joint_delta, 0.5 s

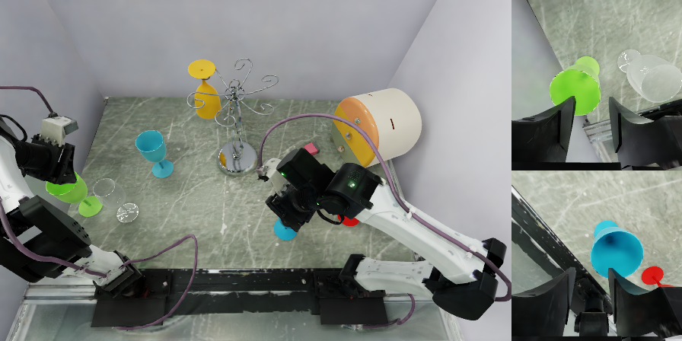R joints 54 67 70 -67 0 -1, 138 -117 209, 27 36 -89, 82 -58 1, 43. L joints 40 87 86 -75 22 59, 246 472 209, 44 -14 -89, -35 -94 -2, 44. Camera -124 -4 854, 52 -4 -86, -1 -100 4

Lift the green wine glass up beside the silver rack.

R500500500501500500501 L510495499472493519499
